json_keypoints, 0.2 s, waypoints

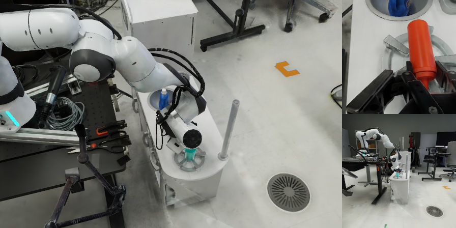R 600 2 46, 5 70 -71, 100 -6 1, 34. Camera 358 -840 1202, 15 62 -77, 97 -23 1
{"arm": {"points": [594.1, -82.1, 131.2, 573.1, 4.1, 46.0, 627.3, 0.6, 46.4]}}

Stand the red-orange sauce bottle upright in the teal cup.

{"arm": {"points": [586.1, -81.2, 173.3, 581.1, 3.1, 87.4, 601.3, 2.0, 87.5]}}
